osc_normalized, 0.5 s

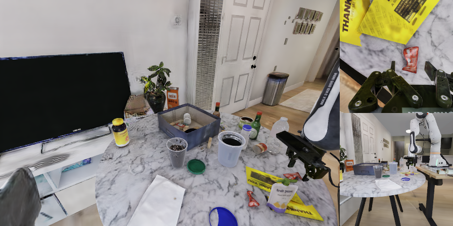R 267 -123 37, 0 -1 -100, 77 -64 0, 64. Camera 334 529 529, 65 -61 -45, -70 -72 -3

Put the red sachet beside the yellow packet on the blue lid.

[-0.004, -0.002, -0.061, 0.000, 0.000, 0.000, -0.46]
